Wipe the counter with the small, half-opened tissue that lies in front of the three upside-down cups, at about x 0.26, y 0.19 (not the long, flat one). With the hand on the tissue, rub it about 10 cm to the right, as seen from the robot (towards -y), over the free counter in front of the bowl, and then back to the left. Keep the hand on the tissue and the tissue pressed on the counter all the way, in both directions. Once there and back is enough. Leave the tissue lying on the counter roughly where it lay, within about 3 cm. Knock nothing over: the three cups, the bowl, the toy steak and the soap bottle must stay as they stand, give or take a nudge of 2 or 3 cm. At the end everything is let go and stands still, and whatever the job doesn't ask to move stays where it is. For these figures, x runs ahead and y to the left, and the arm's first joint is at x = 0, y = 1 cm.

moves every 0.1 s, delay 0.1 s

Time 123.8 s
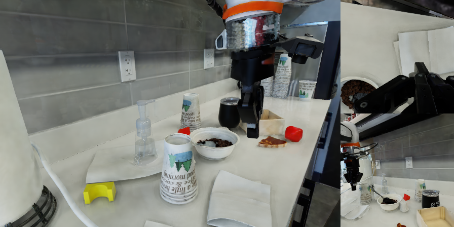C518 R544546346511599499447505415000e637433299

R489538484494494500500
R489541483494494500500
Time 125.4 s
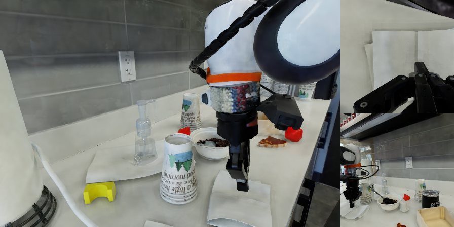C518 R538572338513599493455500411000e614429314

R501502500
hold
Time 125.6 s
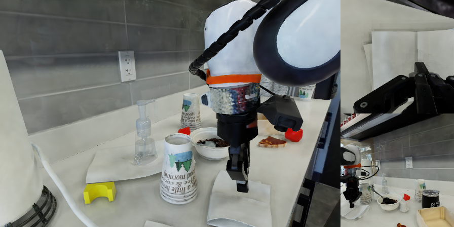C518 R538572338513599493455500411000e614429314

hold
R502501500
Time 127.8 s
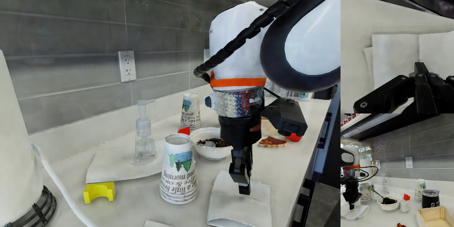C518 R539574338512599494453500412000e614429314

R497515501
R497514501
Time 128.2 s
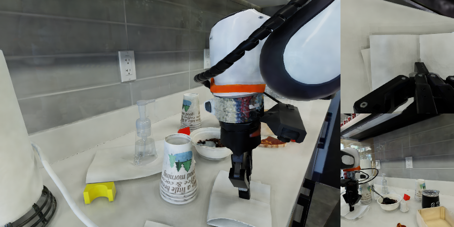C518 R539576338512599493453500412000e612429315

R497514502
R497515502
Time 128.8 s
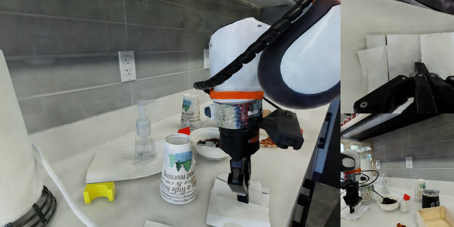C518 R539579338511599493453499412000e609429317

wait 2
R502503500
R503506499
R506507502
R509508504
R513508507
R518508511
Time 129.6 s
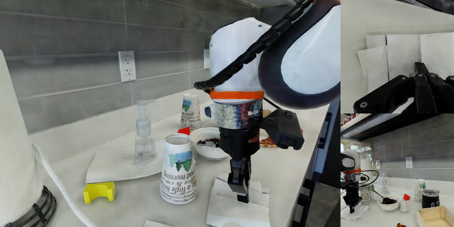C518 R539579338511599493453499412000e609429317

R521508514
R523506515
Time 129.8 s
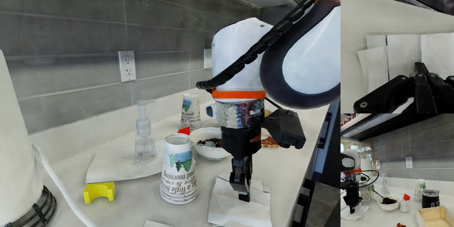C518 R540579339511599493453499412000e610429317

R523507515
R523506515
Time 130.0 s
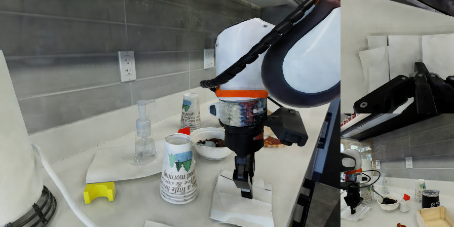C518 R543579341511599493453499412000e611429316

R523508514
R523507514
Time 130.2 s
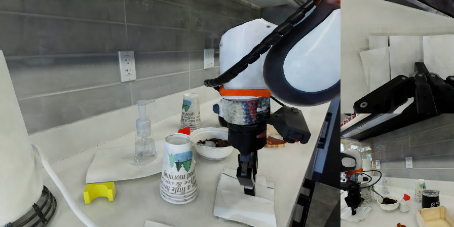C518 R545579343511599493453499412000e612429316

R523507514
R524508514
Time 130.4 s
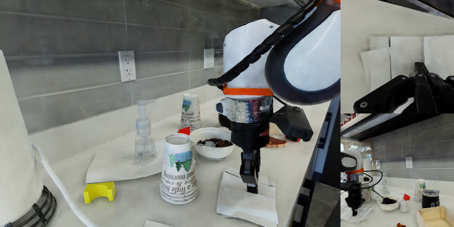C518 R547579345511599493453499412000e613429315

R524508514
R524509514
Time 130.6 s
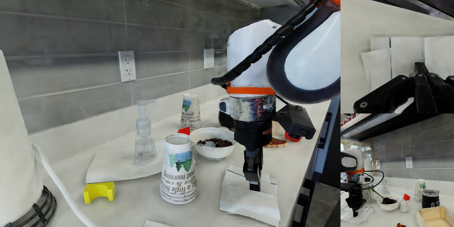C518 R549579347511599493453499412000e614428315

R524509514
R524508514
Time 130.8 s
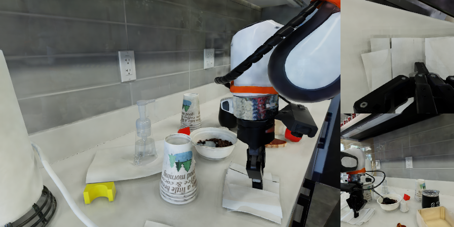C518 R551579348510599493453498412000e615428315

R525508515
R526508515
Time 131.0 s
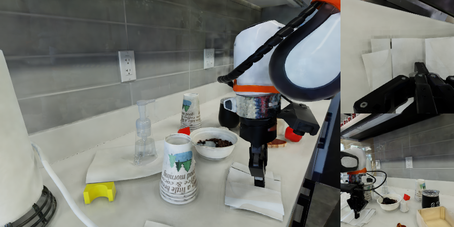C518 R553579350510599492452498412000e616428314

R526508515
R526509515
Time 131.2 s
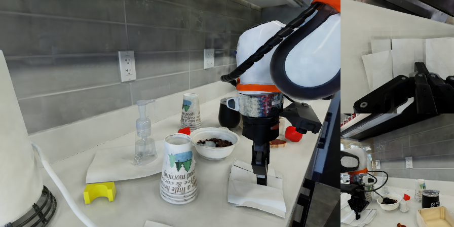C518 R556579352510599492452498412000e617428314

R525510514
R523509513
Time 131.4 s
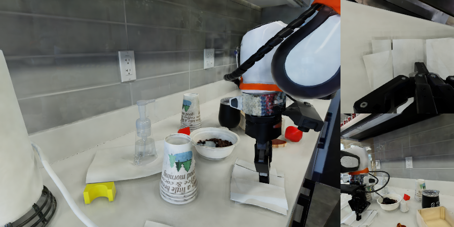C518 R558579354509599492452497412000e618429313

R516508507
R510509501
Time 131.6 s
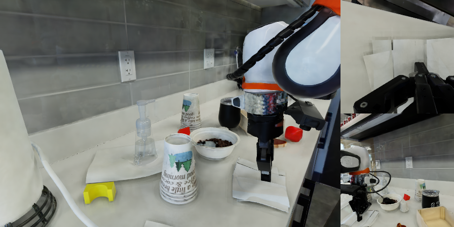C518 R559579355509599492452497412000e619429313

R503509495
R498509491
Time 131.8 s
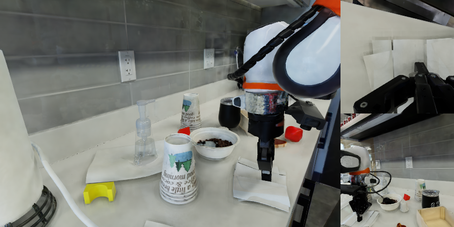C518 R559579355509599492452497412000e619429313

R494509487
R489508483
R485507480
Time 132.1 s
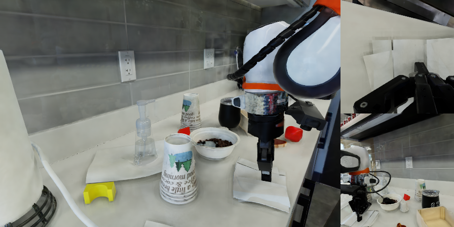C518 R559579354510599493453498412000e619429313

R482507479
R480508479
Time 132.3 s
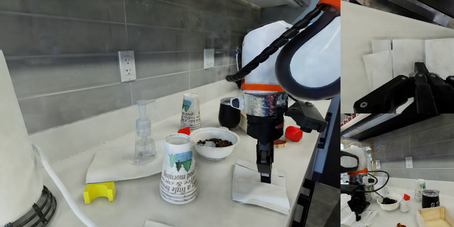C518 R558579352510599494453499411000e619429313

R479509480
R478510480
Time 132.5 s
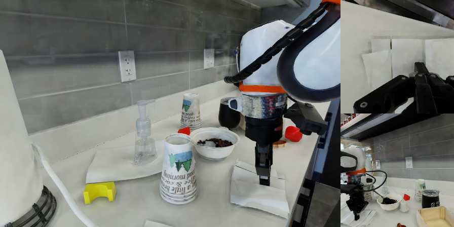C518 R556579350510599494454500411000e618429313

R477508480
R476509479
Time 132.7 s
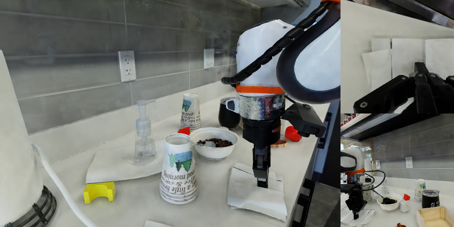C518 R554579348511599494454500411000e617429313

R476510478
R476511478
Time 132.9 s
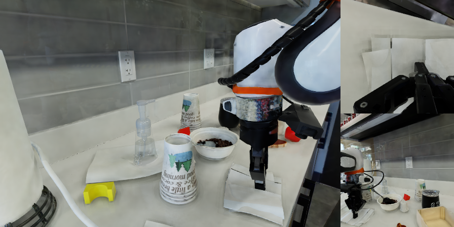C518 R551579347511599495454500411000e616429313

R476508478
R477510477
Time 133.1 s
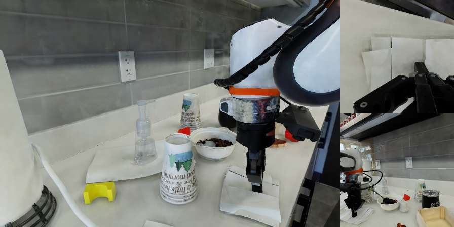C518 R549579345511599495454500411000e615429314

R478510477
R482511481
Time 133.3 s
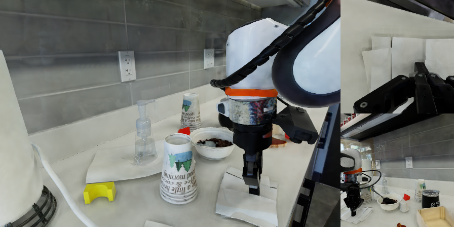C518 R546579343511599495454500411000e614429314

R483511482
R485511484
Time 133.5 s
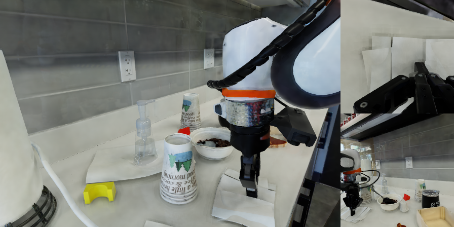C518 R545579341511599495454500411000e613429315

R485511483
R486510484
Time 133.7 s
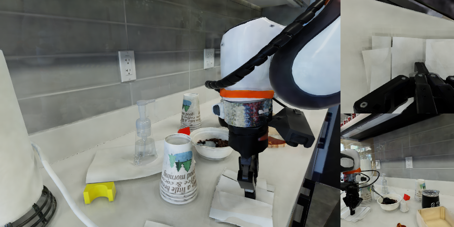C518 R543579340511599495454500411000e612429315

R486510483
R486511484
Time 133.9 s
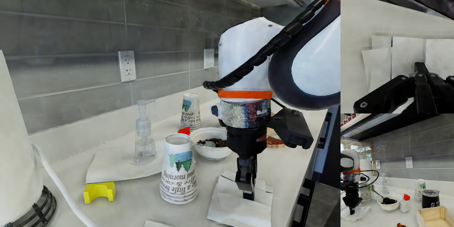C518 R542579339510599495454500411000e611429315

R487511484
R489511486
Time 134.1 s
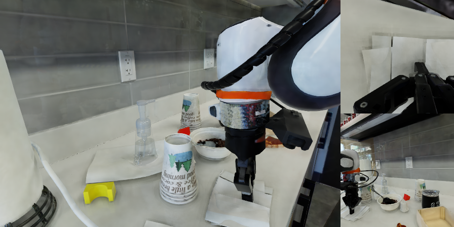C518 R541579338510599494454500411000e611429316

R491510488
R493511489
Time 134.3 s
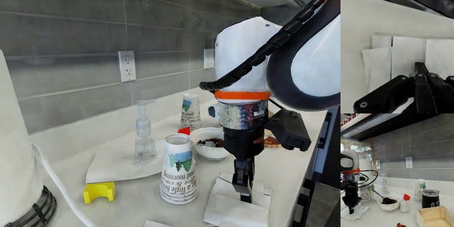C518 R540579338510599494454500411000e610429316

R493510490
R500500500500500500500
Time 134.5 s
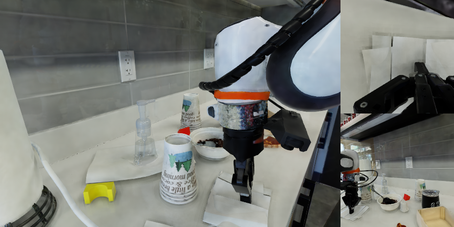C518 R540579338510599494454500411000e610429316

hold
hold
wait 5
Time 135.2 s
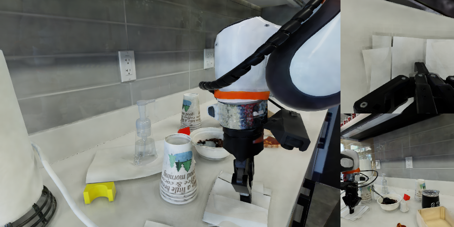C518 R540579338510599494454500411000e610429316

R500488499
R500475500
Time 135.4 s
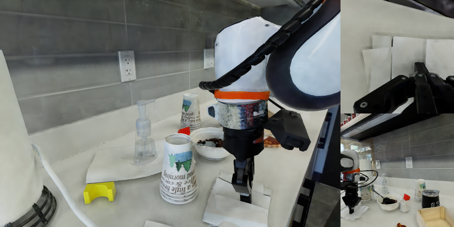C518 R540579338510599494454499411000e611429316

R501453500500500500520
R501435500500500500520
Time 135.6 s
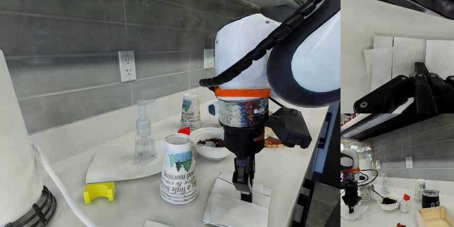C518 R541577338511599494454500411001e613429314

R504423499500500501540
R509419499500500502540
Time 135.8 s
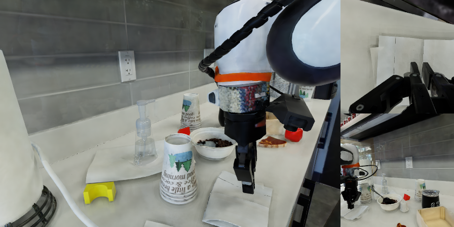C518 R541569338512599494454500411017e621429310

R512430500500500502540
R513442500500500502540
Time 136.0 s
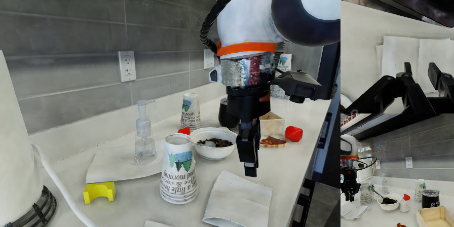C518 R542557338512599494454500411034e631431305

R510464500500500501540
R505481499500500500540
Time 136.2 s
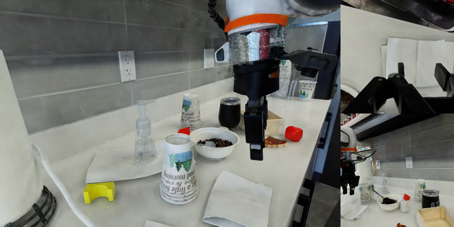C518 R544549338510599495454500411052e639433300

R501492499499500499530
R500498499499500499522
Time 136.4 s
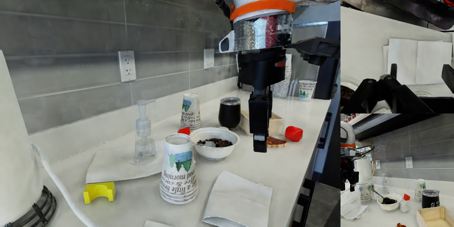C518 R545546338509599496454500411071e642435298

R500500500498500499512
hold
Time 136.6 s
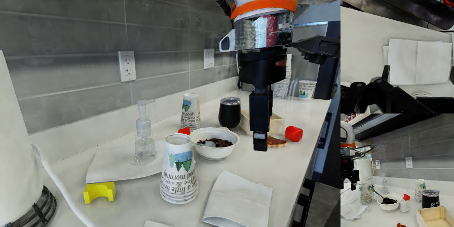C518 R545546338509599496454500411086e642435298

hold
hold
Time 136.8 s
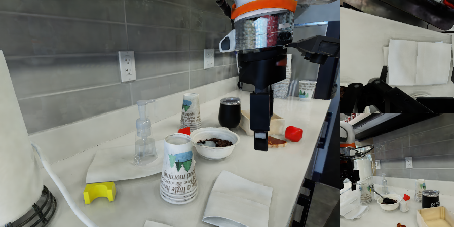C518 R546546338510599495454500411088e642435298

R498499500
R497499501
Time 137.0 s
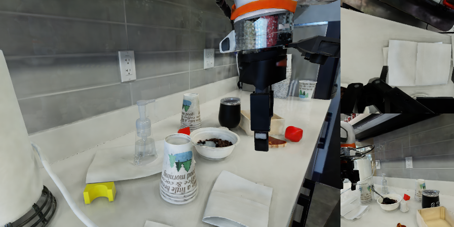C518 R546546338510599495454500411088e642435298

R497498501
R498498502
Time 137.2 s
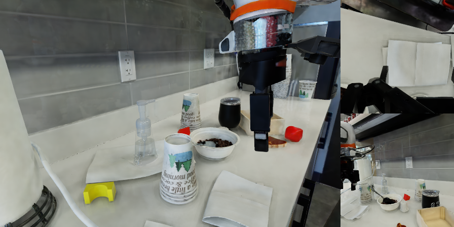C518 R545546338510599494454499411088e642435299

R499499502
hold
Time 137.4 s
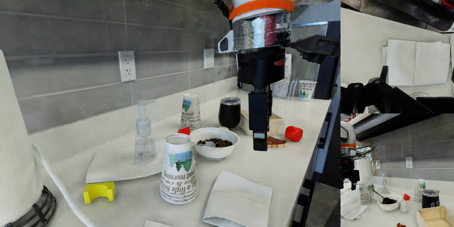C518 R545545338510599494454499411088e641435299

hold
hold
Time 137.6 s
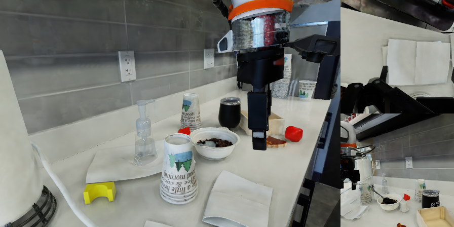C518 R545545338510599494454499411088e641435299

hold
hold
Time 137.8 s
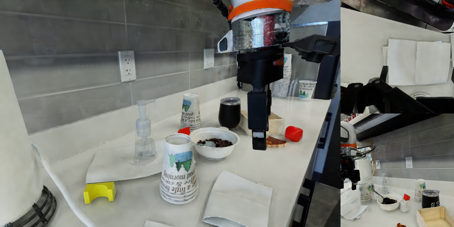C518 R545545338510599494454499411088e641434299

hold
hold
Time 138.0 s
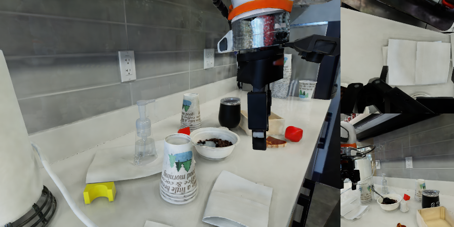C518 R545545338510599494454499411088e641434299

hold
hold
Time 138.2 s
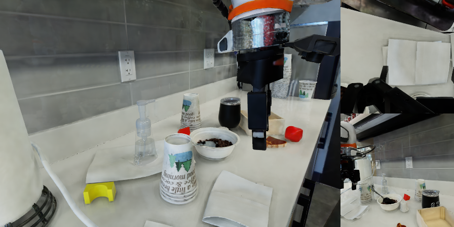C518 R545545338510599494454499411088e641434299

hold
hold
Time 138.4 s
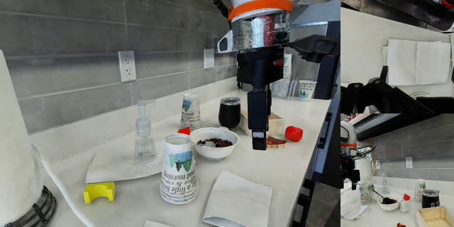C518 R545545338510599494454499411088e641434299

hold
hold
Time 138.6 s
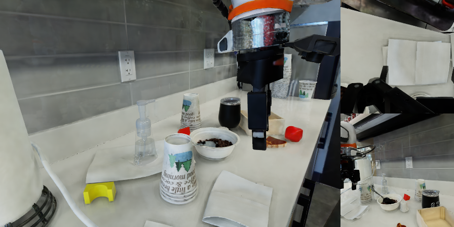C518 R545545338510599494454499411088e641434299

hold
hold
